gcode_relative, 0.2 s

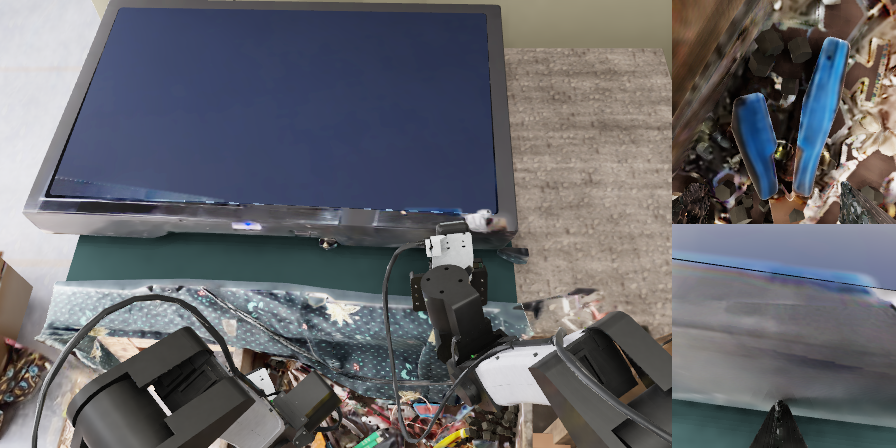R 456 -105 53, 93 4 -38, 8 -99 8, 0. L 225 151 -125, 24 16 -96, 48 -87 -3, 65. Camera 11 -10 873, 51 6 -86, 4 -100 -5

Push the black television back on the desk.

T1 G91 G1 X11.5 Y-5.0 Z5.4 A0.2 B0.1 C0.0 S0.1
T2 G91 G1 X-0.4 Y5.0 Z-10.1 A1.1 B0.4 C-0.6 S64.0
